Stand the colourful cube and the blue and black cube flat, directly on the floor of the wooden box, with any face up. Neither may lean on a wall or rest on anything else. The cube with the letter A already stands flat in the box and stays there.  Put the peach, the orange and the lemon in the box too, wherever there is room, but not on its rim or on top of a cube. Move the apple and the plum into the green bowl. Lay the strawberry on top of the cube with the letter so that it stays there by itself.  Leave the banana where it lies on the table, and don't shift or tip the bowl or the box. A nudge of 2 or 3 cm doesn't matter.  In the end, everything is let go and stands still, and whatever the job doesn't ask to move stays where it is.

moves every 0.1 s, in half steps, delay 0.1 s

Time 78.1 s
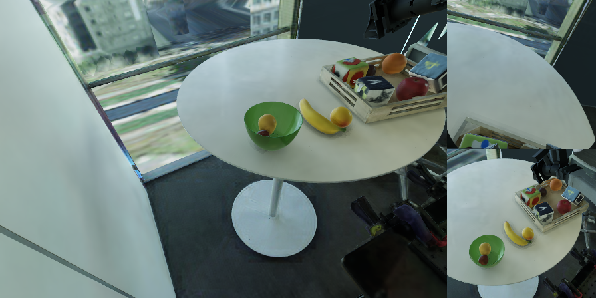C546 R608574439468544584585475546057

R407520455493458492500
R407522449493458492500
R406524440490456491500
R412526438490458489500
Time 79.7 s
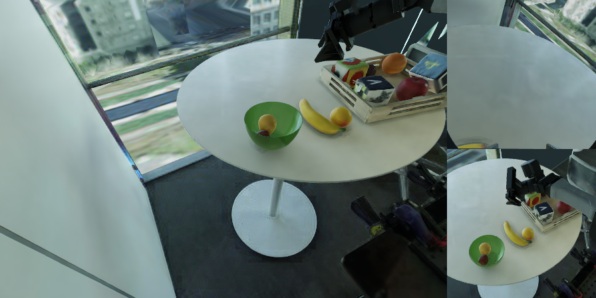C546 R559576411427552545530465589057

R437512414492458490500
R435508413495456491500
R440502417495458491500
R439502414495458491500
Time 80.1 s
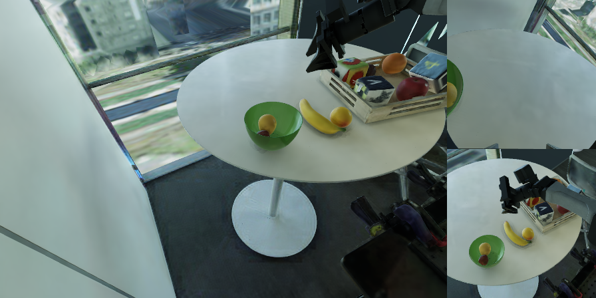C546 R550577401423555531511464593057

R440508411495456491500
R448518415492460490500
R450526410490458489500
R450528408491458488500
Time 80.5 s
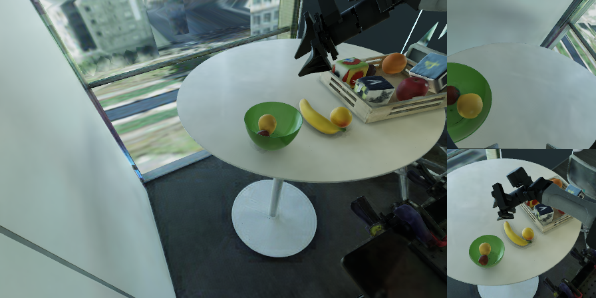C546 R541574391420557518494461592057

R454530415490460489500
R450540414490462489500
R443544414490466489500
R443556419489468487500
